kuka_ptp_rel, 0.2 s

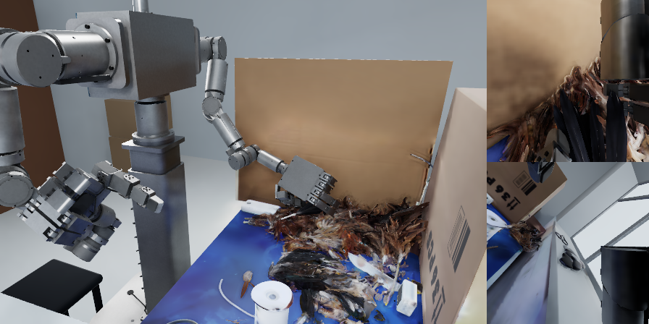R joints 86 -87 27 43 -91 -143 -1, 252 -448 357, 94 -1 -34, 0 100 -1, 162, tips -100 4 163, -213 -171 120, -193 -198 119, -52 -80 42, -35 -101 41. L joints -94 -118 -111 39 -125 -36 48, 509 230 102, 22 72 -66, 94 2 34, 76, tips -106 38 152, -148 131 143, -120 146 147, -47 84 40, -29 104 41. Camera 630 -863 650, -32 88 -34, 94 34 0

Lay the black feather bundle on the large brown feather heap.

L: PTP_REL {A1 -0.06, A2 -0.17, A3 -0.07, A4 0.12, A5 -0.05, A6 0.14, A7 -0.04}
L: GRIP(73.1)
